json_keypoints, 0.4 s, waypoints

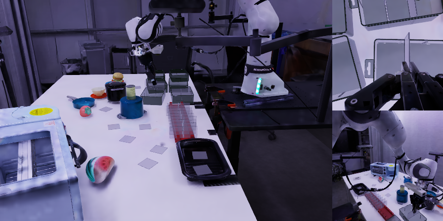R 496 -151 95, -33 6 -94, 15 99 1, 7. Camera 500 1313 534, -4 -92 -38, -100 5 0
{"arm": {"points": [535.3, -158.7, 208.6, 494.1, -165.0, 95.2, 498.1, -137.9, 95.5]}}

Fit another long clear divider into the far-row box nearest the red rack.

{"arm": {"points": [552.0, -161.4, 188.2, 505.7, -167.0, 77.1, 508.5, -147.0, 76.8]}}
